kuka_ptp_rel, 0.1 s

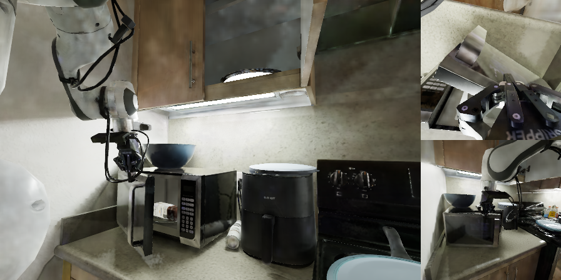R joints 11 3 21 -114 -8 126 31, 527 302 265, 18 0 -98, -10 99 -2, 0. Camera -30 -286 359, 90 43 7, 43 -90 1

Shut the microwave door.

PTP_REL {A1 -0.12, A2 1.57, A3 -0.66, A4 2.00, A5 -0.60, A6 -0.46, A7 1.00}
